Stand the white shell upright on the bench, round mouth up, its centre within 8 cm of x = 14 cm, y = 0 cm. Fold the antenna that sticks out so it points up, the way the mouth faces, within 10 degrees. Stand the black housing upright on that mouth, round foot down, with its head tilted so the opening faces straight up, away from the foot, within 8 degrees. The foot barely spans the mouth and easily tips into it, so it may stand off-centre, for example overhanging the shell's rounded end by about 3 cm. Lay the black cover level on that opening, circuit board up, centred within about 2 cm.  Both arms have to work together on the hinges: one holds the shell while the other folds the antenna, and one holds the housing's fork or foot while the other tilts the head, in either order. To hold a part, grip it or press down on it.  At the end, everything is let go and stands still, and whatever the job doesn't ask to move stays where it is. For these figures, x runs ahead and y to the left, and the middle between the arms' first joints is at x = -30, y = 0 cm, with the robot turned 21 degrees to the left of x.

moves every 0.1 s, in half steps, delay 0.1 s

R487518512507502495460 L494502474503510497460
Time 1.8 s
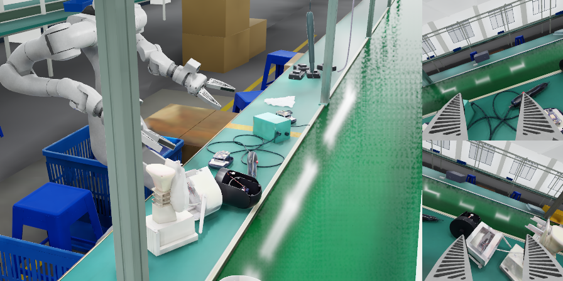C522 R466667642584539463475467409119e326625727 L518664766587536466455531416119e407601865

R474538521515504490460 L489506446507518495460
R448572536526506483460 L478510403510534492460
R433592547532508478460e475444508 L474512377514544488468e577534499
R423602551535510479460e474462493 L468516364516548487477e594538492
R428602555535508479460 L474510366516548485500
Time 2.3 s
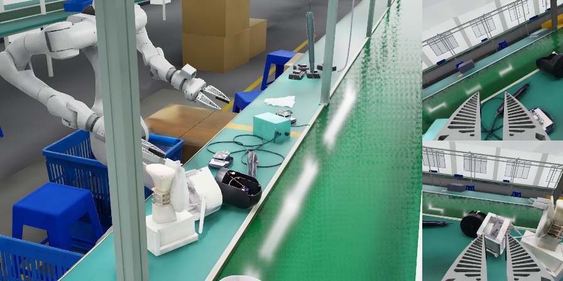C522 R456680650588533466467490406034e324617731 L513667747579534449439540432044e420604865

R445604555537508474474 L475508363515550483500
R459608553539510473494 L475508363517550482500
R495598541533508476500e523570476 L477506365517548482500
R521588530530508477500e531580470 L483502367516548481500e609542449
R530558520519504484500 L493492365517548478500e580572446
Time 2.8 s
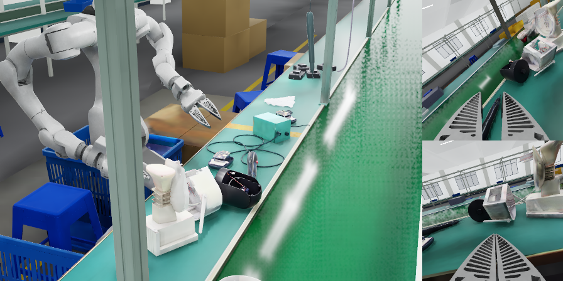C522 R446706662591525468461528412000e326623729 L503673714556536425422553467042e450611857

R524534512511502489500 L499484360514548477500
R512512504504500494500 L500480356512548478500e580588420
R507502501 L499482354512548478500e586580404
L500480357511546478500
Re493502488 L496484363511544480500
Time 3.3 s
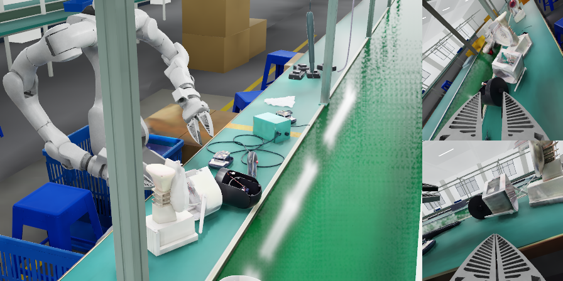C522 R450713664592521468462536415000e330631726 L495677682526542413425566509042e468629839

Re490502487 L489484362510546483500
L485486362510546483500
L486486374510542483500
L484486388509538485500
L489488420506526489500
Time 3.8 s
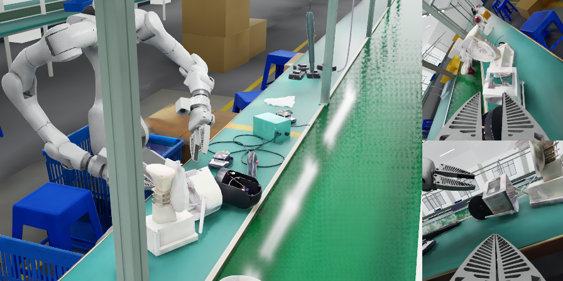C522 R450713664593521468463536415000e329631725 L490679651499551414444571543042e488634812

L492490449503518492500
L493496477501510497500
L497498493
L496502500
L496502502
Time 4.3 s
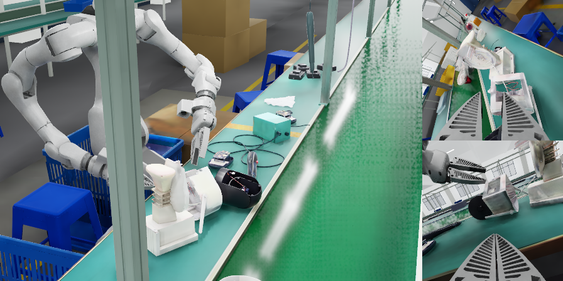C522 R450713664592521468462536415000e329631724 L490677642492552415452572549042e493631800

L494502502
L494502502
L496502502
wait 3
L499508487
L498516475
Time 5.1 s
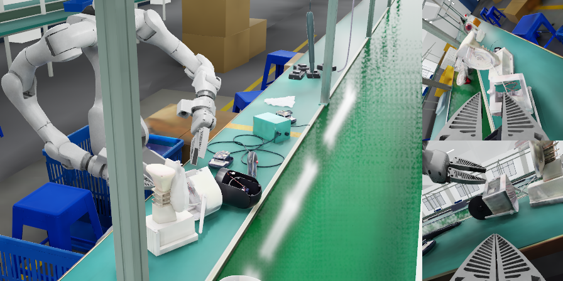C522 R450713664592521468462536415000e329631724 L489678641491553415452572550042e493631799

L497526456
L499530440
L500522435
L500516442
L502508456
